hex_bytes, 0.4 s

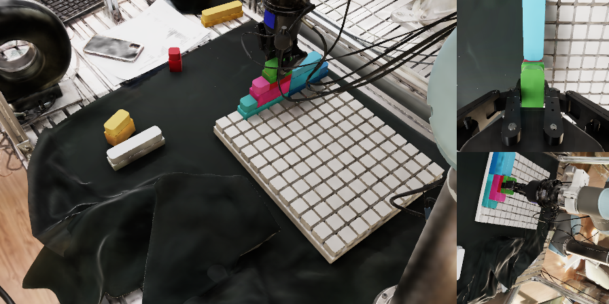R 113 587 663, 0 100 0, 58 0 -81, 31. Camera 716, 1 80 60, 100 -2 0

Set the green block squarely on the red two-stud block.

7FC80E7708008008005AD
